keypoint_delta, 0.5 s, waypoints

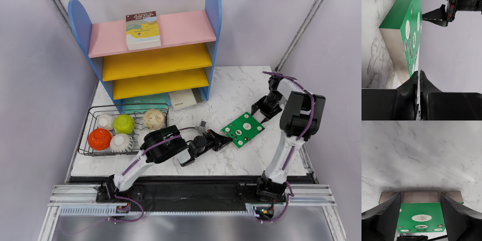R 386 835 487, 0 100 -2, 58 -2 -81, 59. L 215 821 357, 83 11 54, 9 -99 5, 3. Camera 859, -3 87 50, 100 3 0

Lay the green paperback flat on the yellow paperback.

R513508511499500505505500499 L505473511482584497474572491
